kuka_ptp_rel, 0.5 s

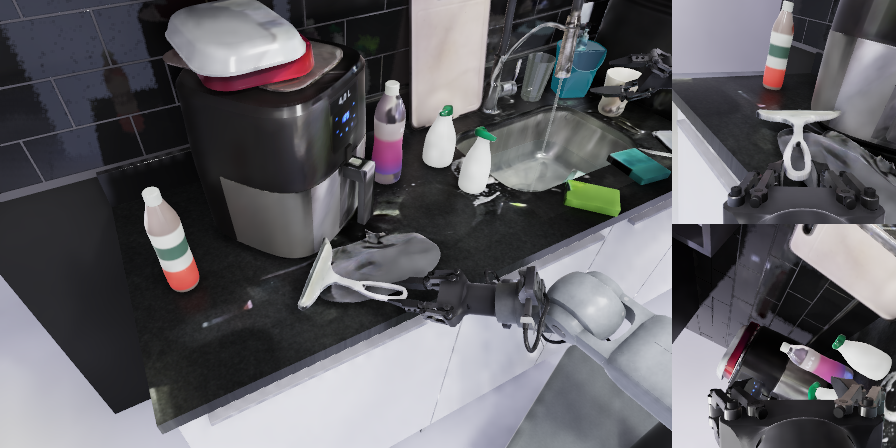R joints 88 -24 -143 124 119 -2 -8, 489 -173 439, 80 60 -6, 25 -41 -88, 88. L joints 69 -51 -20 -104 -57 5 -39, 550 405 232, 88 32 -35, 41 -88 23, 32. Camera 293 816 842, 51 -53 -68, -73 -68 -2

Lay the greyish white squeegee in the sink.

R: GRIP(89.1)
L: PTP_REL {A1 1.35, A2 0.29, A3 -2.52, A4 -2.17, A5 -0.53, A6 1.85, A7 -0.22}
L: GRIP(0.0)
